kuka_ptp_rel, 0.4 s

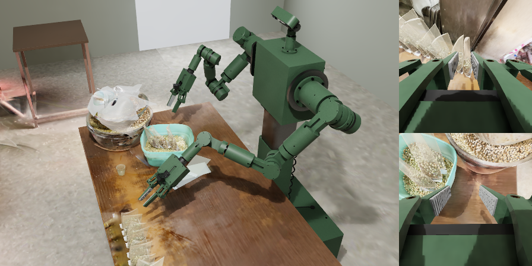R joints 130 -81 60 122 18 -123 -146, 447 -364 177, 51 5 -86, 10 -99 0, 60. L joints -124 -103 126 -73 27 71 -66, 748 260 157, 77 11 -63, 32 -92 24, 26. Camera 953 1475 1314, -28 -78 -56, -94 34 0

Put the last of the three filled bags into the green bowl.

R: GRIP(61.3)
L: PTP_REL {A1 -2.75, A2 -0.41, A3 -0.97, A4 9.51, A5 0.29, A6 -6.44, A7 -3.24}
L: GRIP(28.2)
